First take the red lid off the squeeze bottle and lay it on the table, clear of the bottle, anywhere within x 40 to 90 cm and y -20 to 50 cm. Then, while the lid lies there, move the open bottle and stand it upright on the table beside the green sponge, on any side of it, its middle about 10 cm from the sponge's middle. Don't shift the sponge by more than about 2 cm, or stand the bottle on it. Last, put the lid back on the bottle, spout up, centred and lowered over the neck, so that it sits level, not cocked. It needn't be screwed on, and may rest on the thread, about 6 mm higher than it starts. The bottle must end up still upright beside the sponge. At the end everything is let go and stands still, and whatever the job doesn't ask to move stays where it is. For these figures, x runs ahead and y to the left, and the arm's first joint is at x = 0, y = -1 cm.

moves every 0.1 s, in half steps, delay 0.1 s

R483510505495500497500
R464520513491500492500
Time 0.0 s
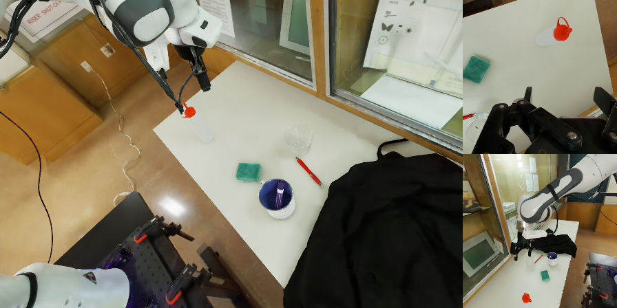C551 R440598392478594525472469591088e387489289

R441532520486502488500
R425542529483504484500
R425542529484504482500
R428544530484504482500
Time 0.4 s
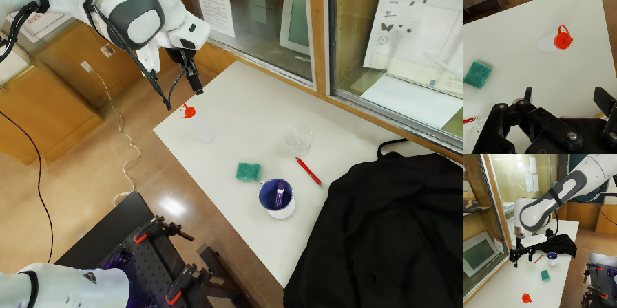C551 R429603395483597517471478593088e385490291

R433546526484504480500
R437546525484504480500
R443550525484504482500
R451548523485506484500
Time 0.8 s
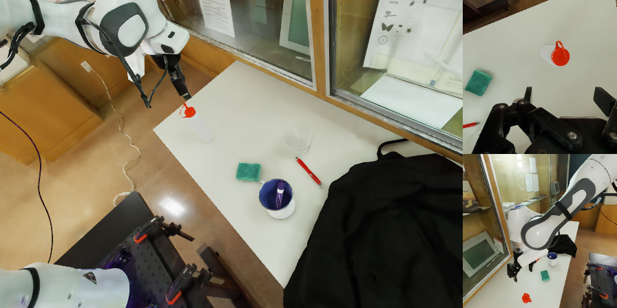C551 R417610399491599508469490595088e382491296

R465544521487506485500
R477536521490504486500
R489526520494504487500
R498522520497504490500
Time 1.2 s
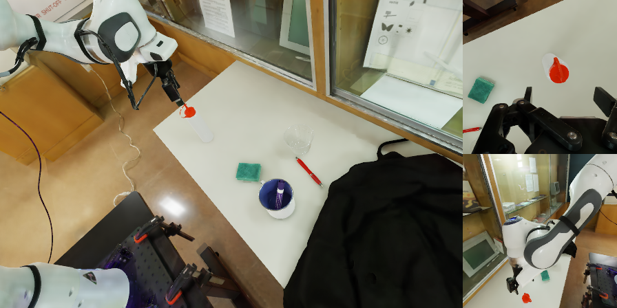C551 R410616400496600501470498595088e380493300

R503520516498504492500
R505520515500502494500
R507520515
R505518515
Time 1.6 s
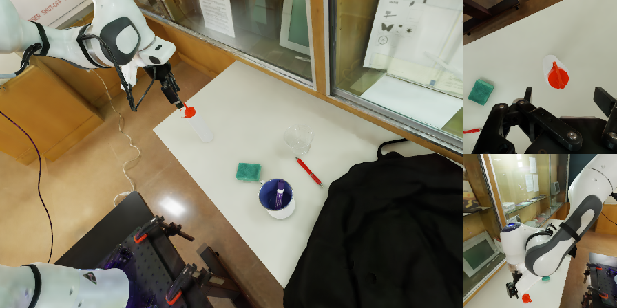C551 R409619401498600500470500595088e379494302

R505518515
R505516515
R506510513
R508506512
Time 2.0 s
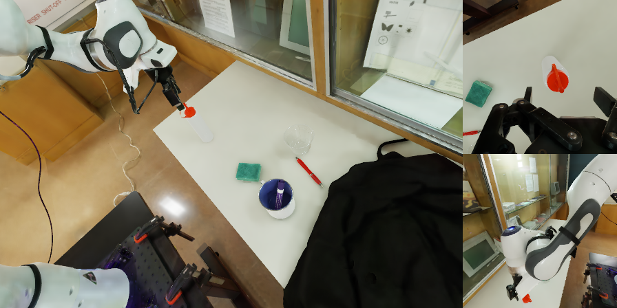C551 R408622401498600500470500595088e379495303

R508502512
R510500512
R510500512
R510500512
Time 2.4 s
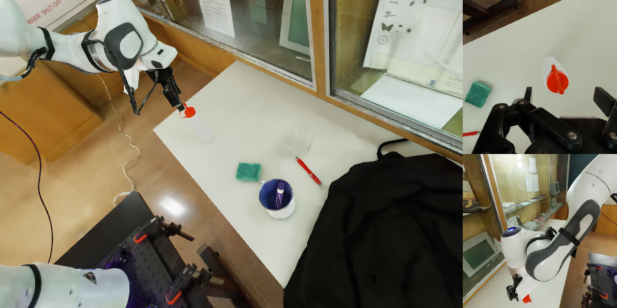C551 R408622402498600500470500595088e379496304

R507500510
R504500507
R501500504
hold
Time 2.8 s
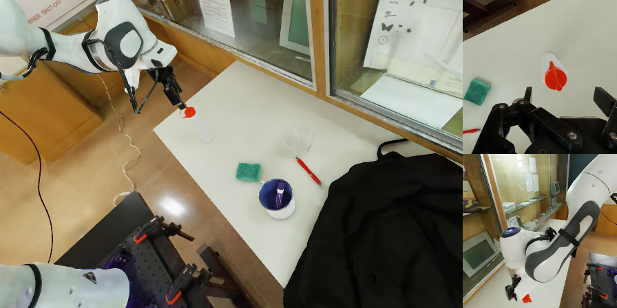C551 R409622403500600500471500596088e379496304

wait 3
R499520498
R501538498
R501548496
R501542496
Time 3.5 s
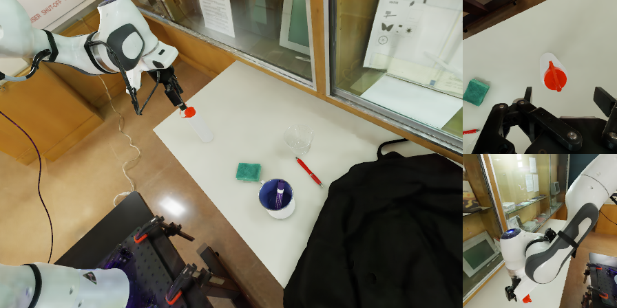C551 R409625403500600501471499596088e380497306

R498536494
R498528494
R498522494
R498520494
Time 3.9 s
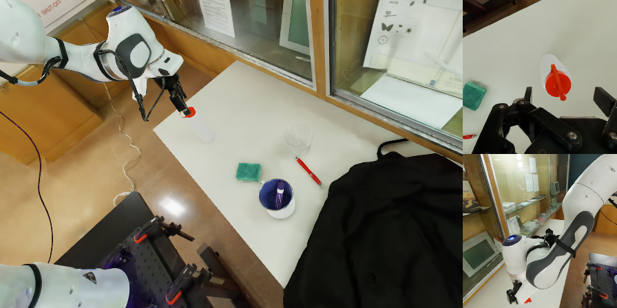C551 R409630403500600500471500596088e381499308

R498520494
R498520494
R498520494
R498518494
